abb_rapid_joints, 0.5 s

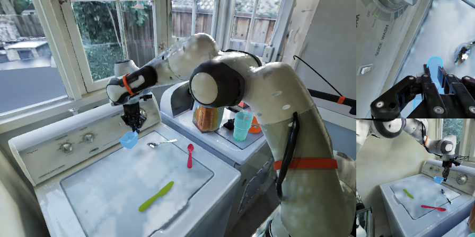R joints 7 39 3 -80 -2 117 -111, 706 122 93, -4 0 -100, -85 -52 3, 19. Camera 1 393 652, 66 -50 -56, -61 -80 0
MoveAbsJ [7.3,39.4,3.2,-80.1,-1.8,117.4,-111.3], vmax, fine, tool0;
g_MoveTo 19.1;

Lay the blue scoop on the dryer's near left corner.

MoveAbsJ [7.0,38.9,3.6,-80.3,-1.7,116.8,-111.3], vmax, fine, tool0;
g_MoveTo 0.3;
